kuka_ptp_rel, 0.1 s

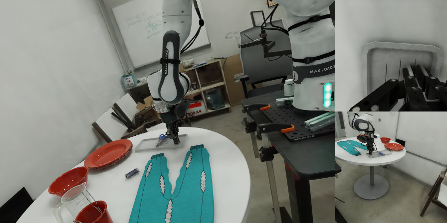R joints -17 42 1 -121 -3 164 -3, 534 -147 18, 0 0 -100, 18 98 0, 12. Camera 346 679 439, 21 -93 -30, -95 -11 -30

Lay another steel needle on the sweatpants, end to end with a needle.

PTP_REL {A1 -0.06, A2 -0.14, A3 0.02, A4 -0.05, A5 -0.02, A6 -0.07, A7 -0.09}
GRIP(10.8)
